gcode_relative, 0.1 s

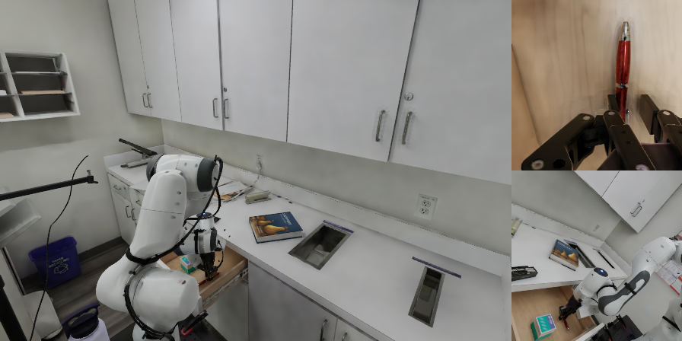R 386 276 -141, -1 0 -100, 15 99 -1, 28. Camera -184 -505 755, 72 61 -35, 65 -76 0

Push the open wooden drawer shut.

G91 G1 X-0.2 Y0.4 Z4.6 A0.0 B0.0 C0.0 S28.0
